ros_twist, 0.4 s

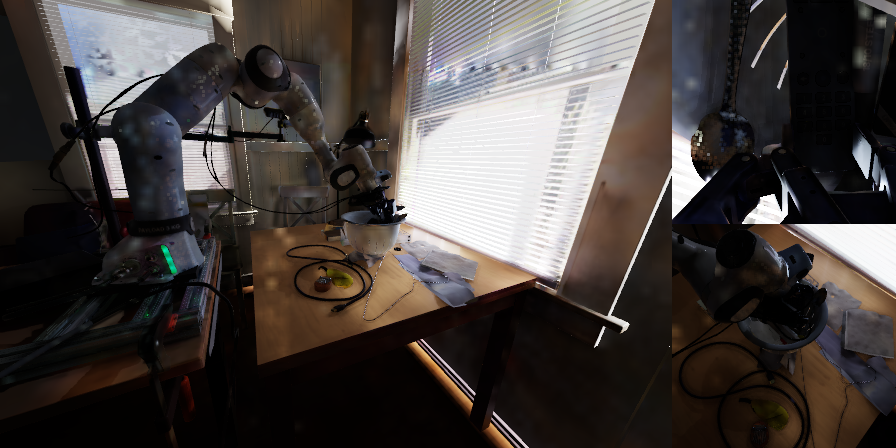R 758 63 142, 53 -3 -84, -29 93 -22, 45. Camera 171 -675 387, 40 87 -28, 91 -42 0

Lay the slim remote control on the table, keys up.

twist: {linear: {x: 0.009, y: 0.011, z: 0.035}, angular: {x: 0.00, y: 0.00, z: 0.00}}
gripper: {position: 0.005}
